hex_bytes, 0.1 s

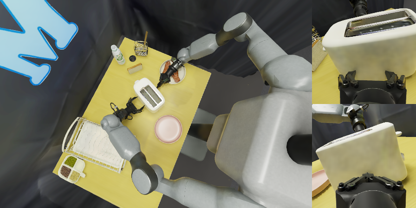R 4 884 253, -64 23 -73, -67 30 68, 0. L -113 885 154, 53 63 57, 62 18 -77, 79. Camera 953, 0 99 15, 100 0 0

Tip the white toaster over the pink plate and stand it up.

8297ED7FC800800800FFF8308017F280681A7FB1B7
